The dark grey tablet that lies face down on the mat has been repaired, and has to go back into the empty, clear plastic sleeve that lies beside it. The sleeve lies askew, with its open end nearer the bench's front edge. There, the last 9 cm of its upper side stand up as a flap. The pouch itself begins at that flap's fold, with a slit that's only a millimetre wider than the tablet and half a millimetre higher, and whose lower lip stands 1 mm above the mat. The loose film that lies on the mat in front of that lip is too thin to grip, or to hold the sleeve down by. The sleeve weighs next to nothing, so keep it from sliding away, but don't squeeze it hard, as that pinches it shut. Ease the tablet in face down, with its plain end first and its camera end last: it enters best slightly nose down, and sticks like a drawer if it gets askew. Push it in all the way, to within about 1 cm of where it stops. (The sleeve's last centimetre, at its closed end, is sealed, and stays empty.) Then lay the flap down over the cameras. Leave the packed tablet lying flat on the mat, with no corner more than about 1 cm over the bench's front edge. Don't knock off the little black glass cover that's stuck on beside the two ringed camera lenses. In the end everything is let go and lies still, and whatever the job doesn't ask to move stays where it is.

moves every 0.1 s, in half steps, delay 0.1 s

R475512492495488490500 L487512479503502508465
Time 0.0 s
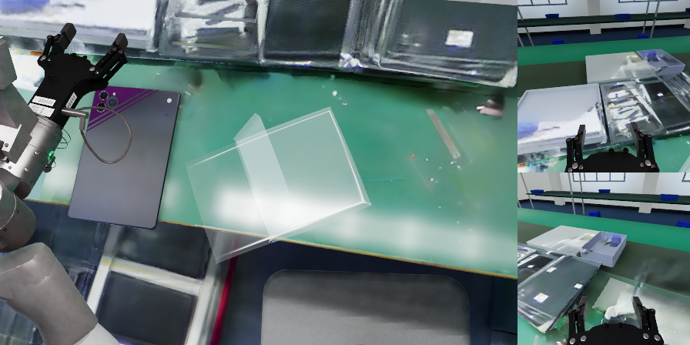C573 R592652325478529593597501523070e598665190 L424652334528528592596500470070e429676206

R453522483491476481500 L475526456507504518465
R442526478486470477500 L466536444505504522477
R442528478486470477500 L466540442503504520494
R442528478486472477500 L466538442505504520500
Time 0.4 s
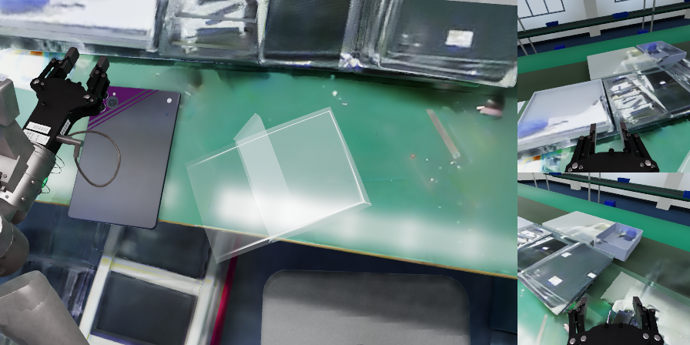C573 R580657320465541584590489543070e606659190 L418658324528526592593517467036e430673194

R440528478488472477500 L466538442505504522500
R440528478488470477500 L466540442505504520500
R442528478486470477500 L464540442505504520500
R444524478488470475500 L464540442503504520500e502470440
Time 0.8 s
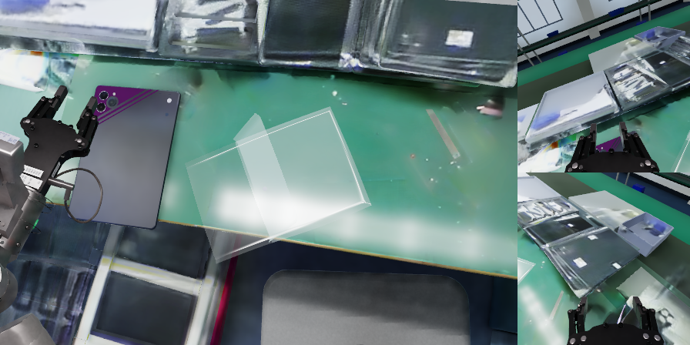C573 R570663316457553573578481560070e614652193 L412663314528525593589531465036e431669182

R443524480488470475500 L464540444503502520500e500466442
R443524480488470477500 L464540444505502520500
R443522480488470477500 L466538442505504520500
R449522481488470477500 L466538446505504520500
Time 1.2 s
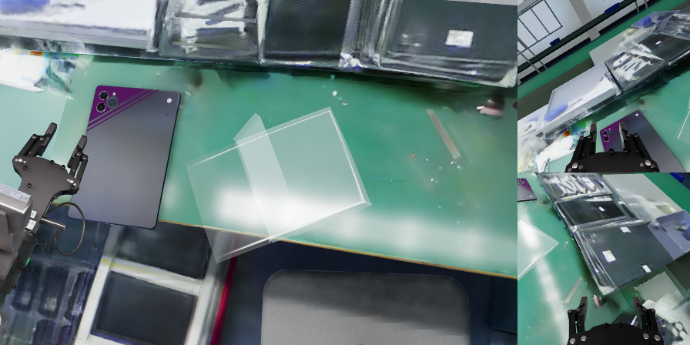C573 R556669311453569555557476579070e623643205 L405670302527524593580548465036e432663172

R451520483490470477500 L467536448505504522500e496470462
R457518489490472477500 L471536452505504522500e492470464
R457516489490472477500 L473534454505504522500
R458516495490472477500 L473532458505504520500
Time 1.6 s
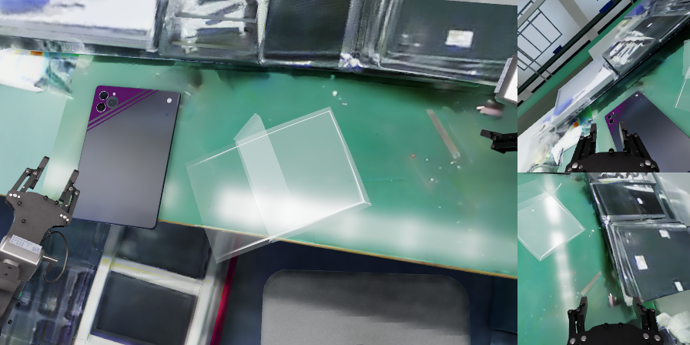C573 R549674307455579541537475589070e625639217 L401676293527523593571560465036e433660167

R456516495491472479500 L473532460505502520500
R456516497491472479500 L473534460505502520500
R458518495489470479500 L473536460505504518500e491484485
R450526497491476483500e475480580 L474536464505502514500e485484487
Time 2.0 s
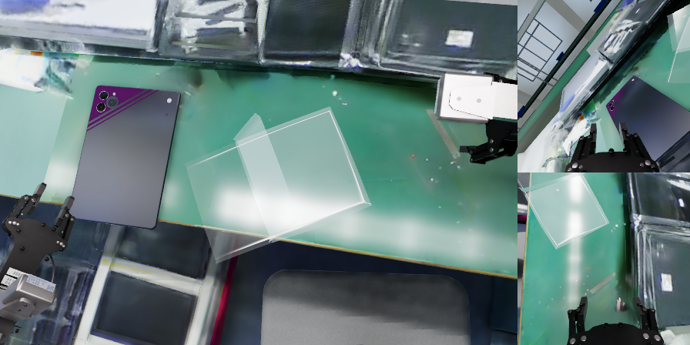C573 R540679304462589524514480597070e621637232 L395682286526522594561572466036e433658165

R444534500495480484500e471482574 L480538465503502510500
R444542496493480484500 L484538469503502510500
R464524498495488492500 L489522483
R466528502495490492500 L489520487502500506500
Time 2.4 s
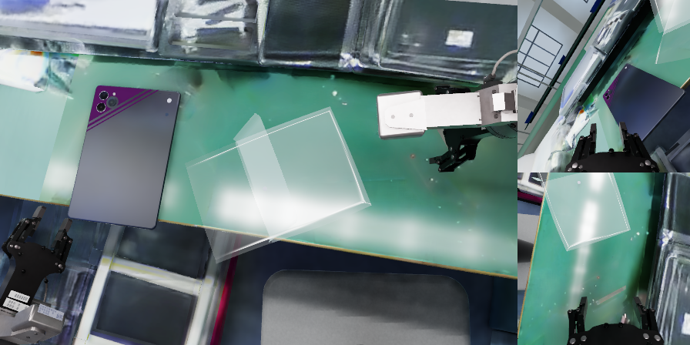C573 R530686303467593516500483599070e614635246 L392689280526523594555576466036e432657164

R458542505493486486500e464480558 L487528481505502510500e492500503
R444552502491480487500e453474571 L482538477505502510500e492502505
R470528508497488490500 L491526485502502506500
R472532508497488488500 L491524489505502508500
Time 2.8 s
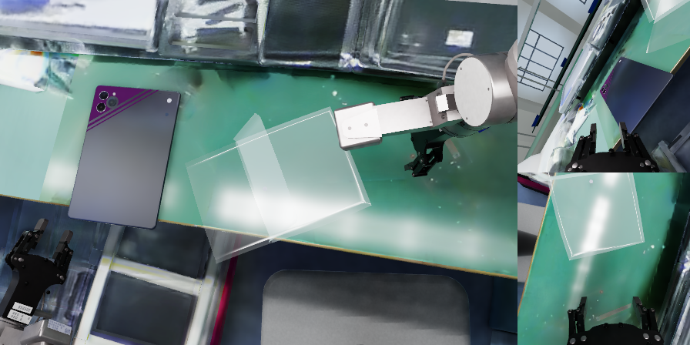C573 R522694304474596509489488599070e607633256 L390694276527522594549581467036e432658166

R466542508493482486500 L491530487505502514500
R460546505491482487500e444474556 L489534487505500512500e501512514
R476526508495490490500e467466540 L492516495504500506500e490498501
R487520511499490490500 L496516494502502504500
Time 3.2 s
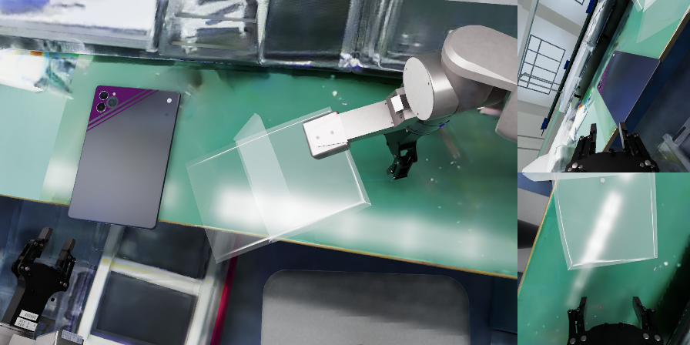C573 R516702304481598502478494597070e598631264 L388700274526521594542585469036e432661168

R483522511497490492500 L497518492502502506500
R480524505497492492500 L494516494504500506500
R484518505498494494500e471474524 L496512494502502506500e475482488
R488514503498494496500e477468524 L499512492
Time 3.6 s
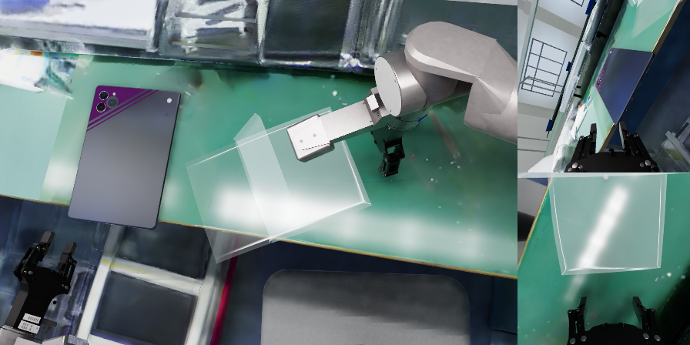C573 R512707305486599498472498596070e592628269 L388703273526520594537588471036e430660168

R497508510500496494500 L499512492500500502500
R494510506500496496500 L500510496
R490510503500496496500 L500510496500502502500e482488493
R492512501498496496500e479482513 L500508496500502504500e477486491
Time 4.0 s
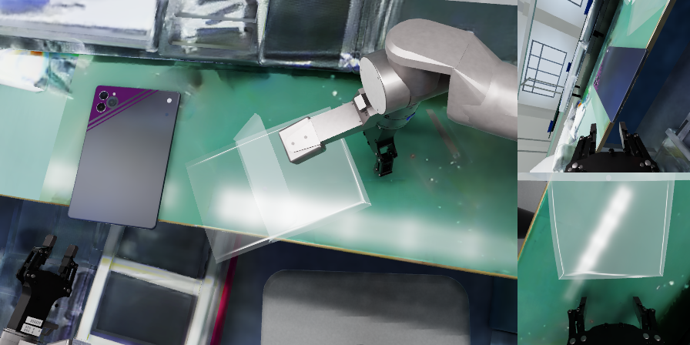C573 R511709306488599498469499595070e588625271 L387704272526520595536589472036e428659167

R492510501e481478515 L500510494
R501502508 L500506496
R500500504
hold
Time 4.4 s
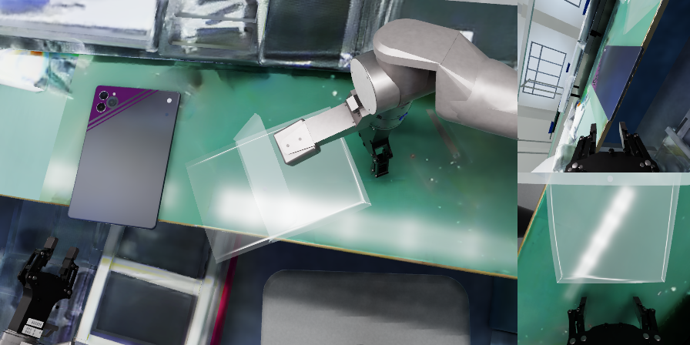C573 R510710306489599497468500595070e586623273 L387705271526521594535589471036e426658167

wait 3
R500500502500498498500 L504504504504502504500
R502500502 L507506508509504509500
R502500502 L503504512511502507500e489502509
R504502502 L503504512509502507500
